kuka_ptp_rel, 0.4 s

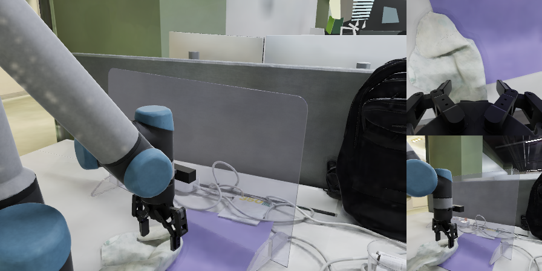R joints -209 -97 151 -144 -90 -17, 310 -17 80, 0 0 -100, -19 -98 0, 85. Camera -283 -409 555, 86 41 -31, 43 -90 0

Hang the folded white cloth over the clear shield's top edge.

PTP_REL {A1 -0.71, A2 4.29, A3 1.81, A4 -6.11, A5 -0.01, A6 -0.71}
